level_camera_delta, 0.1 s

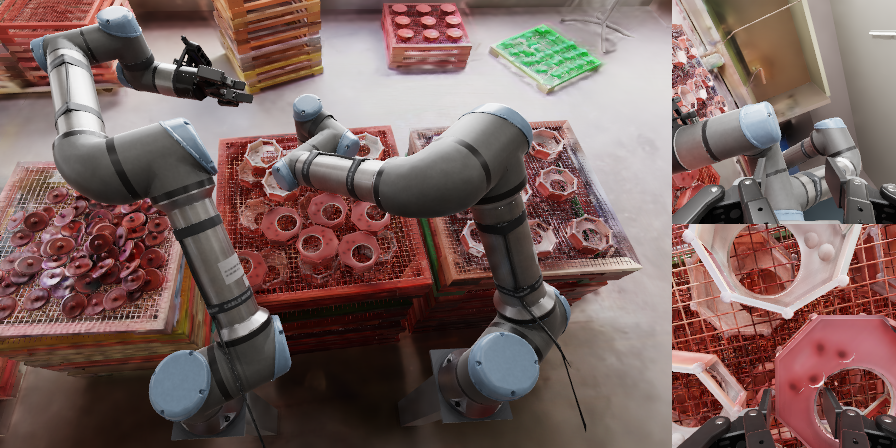R -61 920 743, 2 100 6, 100 -2 -10, 48. L -216 582 739, 97 -1 -24, -10 -93 -37, 55. Camera 954, 0 85 53, 100 0 0

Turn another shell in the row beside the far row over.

R500500500500500500460 L500500500500500500532
